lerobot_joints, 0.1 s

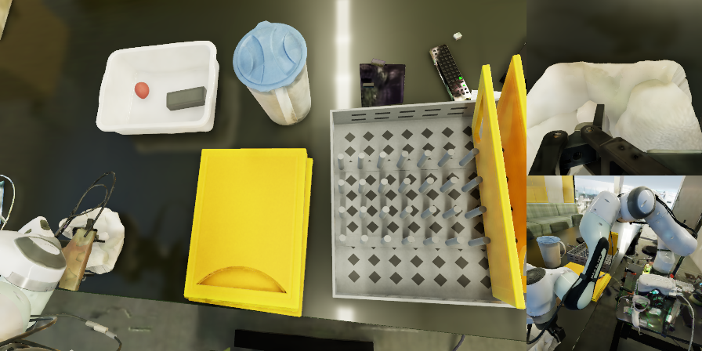R joints 26 54 23 -96 -32 143 -14, 441 485 60, -1 0 -100, -99 16 0, 88. Camera 453 -195 906, 25 24 -94, 6 -97 -24
{"j1.pos": 26.2, "j2.pos": 53.9, "j3.pos": 22.9, "j4.pos": -96.2, "j5.pos": -31.7, "j6.pos": 143.2, "j7.pos": -14.4, "grip.pos": 100}

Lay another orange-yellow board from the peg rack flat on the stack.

{"j1.pos": 24.6, "j2.pos": 49.8, "j3.pos": 24.6, "j4.pos": -98.5, "j5.pos": -30.5, "j6.pos": 141.1, "j7.pos": -15.0, "grip.pos": 100}
